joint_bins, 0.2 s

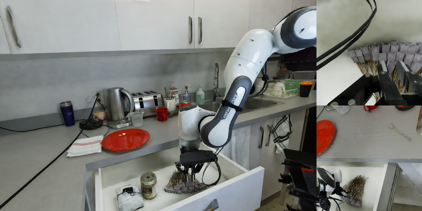R joints 6 39 7 -115 -12 153 76, 577 135 -123, 0 -1 -100, 81 59 -1, 22. Camera 368 707 383, 51 -83 -24, -86 -51 -7

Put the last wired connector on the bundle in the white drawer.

123 114 133 124 130 118 119 63
